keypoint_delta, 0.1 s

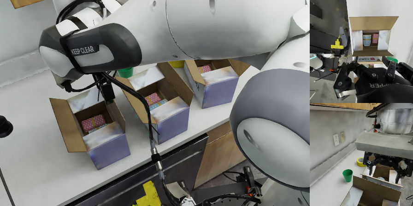R -170 598 480, 0 100 0, -45 0 89, 88. Camera 1060, -3 81 59, 100 4 0

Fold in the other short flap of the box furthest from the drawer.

R498499501500500500501500500
